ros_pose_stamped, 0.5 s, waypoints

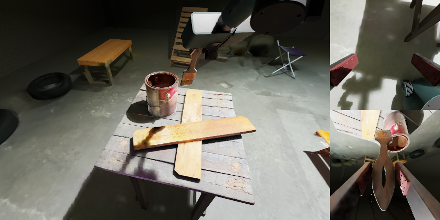R 801 -110 393, 72 17 -67, -22 98 1, 35. L 467 410 -307, 44 1 -90, -2 -100 -2, 86. Base. Camera 346 -2 553, 74 -1 -67, 0 -100 0
right_pose: {position: {x: 0.8012, y: -0.1099, z: 0.3931}, orientation: {x: -0.098, y: 0.908, z: 0.051, w: 0.405}}
right_gripper: {position: 0.0347}
left_pose: {position: {x: 0.4674, y: 0.4096, z: -0.3070}, orientation: {x: -0.974, y: 0.011, z: -0.225, w: 0.006}}
left_gripper: {position: 0.0860}
base: {forward: 0.0000, left: 0.0000, turn_left: 0.000}

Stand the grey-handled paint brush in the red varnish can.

right_pose: {position: {x: 0.8011, y: -0.1099, z: 0.3928}, orientation: {x: -0.098, y: 0.908, z: 0.050, w: 0.405}}
right_gripper: {position: 0.0000}
left_pose: {position: {x: 0.4673, y: 0.4095, z: -0.3072}, orientation: {x: -0.974, y: 0.011, z: -0.225, w: 0.006}}
base: {forward: 0.0205, left: -0.0127, turn_left: 0.044}
